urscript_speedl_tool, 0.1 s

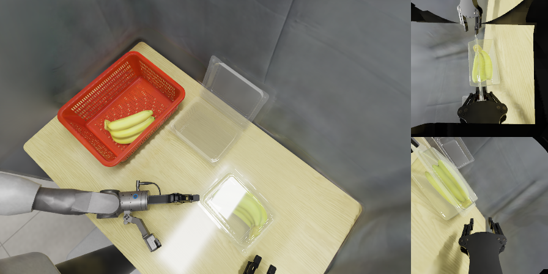R 154 654 -131, 50 -1 87, 47 -84 -28, 46. L -24 678 39, 100 4 6, -3 100 -3, 11. Camera 747, 0 95 32, 100 0 0

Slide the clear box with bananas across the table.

speedl(in_tool([-0.001, -0.062, 0.010, 0.11, -0.02, -0.48]), a=5) # right
rq_move(97) # right
speedl(in_tool([-0.007, -0.001, 0.002, 0.00, 0.00, 0.00]), a=5) # left
rq_move(162) # left
